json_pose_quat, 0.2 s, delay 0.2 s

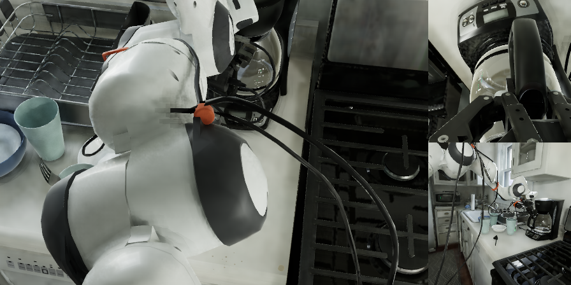R 779 -305 156, 30 -36 -88, 76 64 0, 29. Camera 3 9 906, 60 -21 -77, -35 -94 -2
{"arm": {"position": [0.779, -0.305, 0.156], "rotation": [0.220, 0.409, 0.880, -0.104], "gripper": 0.029}}

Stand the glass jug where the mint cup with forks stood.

{"arm": {"position": [0.755, -0.292, 0.162], "rotation": [0.220, 0.405, 0.882, -0.103], "gripper": 0.000}}
